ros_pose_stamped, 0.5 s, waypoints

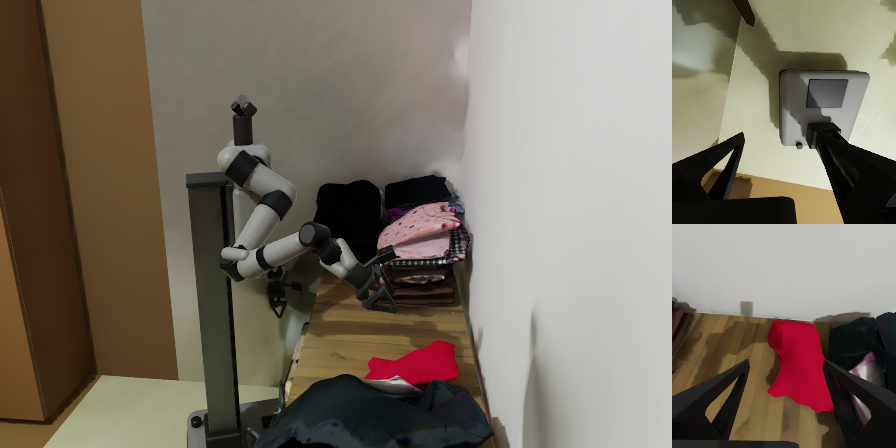R 312 -620 238, 76 -20 -62, -26 -97 -1, 89. L 154 247 -222, 6 -1 -100, 0 -100 1, 89. Base. Camera -154 -1857 919, 24 91 -34, 97 -25 0
right_pose: {position: {x: 0.3123, y: -0.6203, z: 0.2376}, orientation: {x: 0.892, y: -0.118, z: 0.433, w: 0.053}}
right_gripper: {position: 0.0892}
left_pose: {position: {x: 0.1537, y: 0.2468, z: -0.2217}, orientation: {x: 1.000, y: 0.002, z: 0.031, w: 0.003}}
left_gripper: {position: 0.0893}
base: {forward: 0.0000, left: 0.0000, turn_left: 0.000}

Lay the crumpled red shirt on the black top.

right_pose: {position: {x: 0.3270, y: -0.6892, z: 0.1306}, orientation: {x: 0.921, y: 0.050, z: 0.386, w: -0.018}}
base: {forward: 0.0002, left: 0.0002, turn_left: -0.001}
